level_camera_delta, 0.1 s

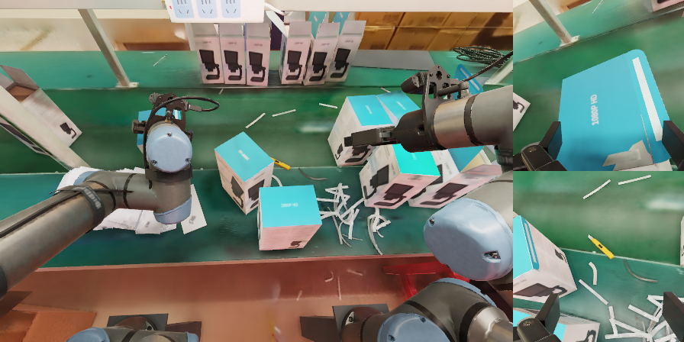R 250 393 337, -36 80 49, 93 24 29, 87. L -267 488 461, -40 57 72, 89 42 16, 87. Camera 755, 2 84 54, 100 -2 0

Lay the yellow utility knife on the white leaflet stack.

R500500500500500500501 L500516500500500500501
